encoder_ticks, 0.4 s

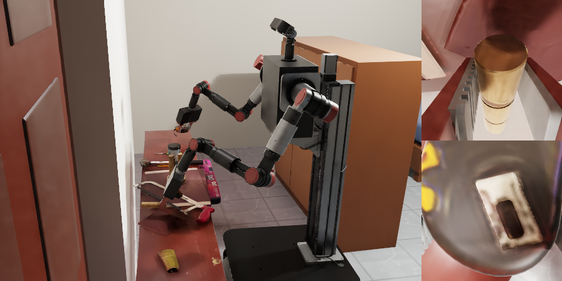R joints 121 -67 -64 -82 -5 95 21, 429 -659 75, 26 -36 -90, -81 -59 -1, 67. L joints -118 -84 144 -86 -6 78 134, 554 216 51, 46 -7 -89, 14 99 0, 22. Camera 514 1775 889, -9 -93 -34, -99 10 0
3420,1280,1315,1115,1993,3124,2283,67,704,1093,3682,1070,1974,2941,3578,22

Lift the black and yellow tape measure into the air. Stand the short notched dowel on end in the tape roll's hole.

3420,1280,1315,1114,1993,3126,2283,56,711,1084,3677,1063,1973,2940,3555,11
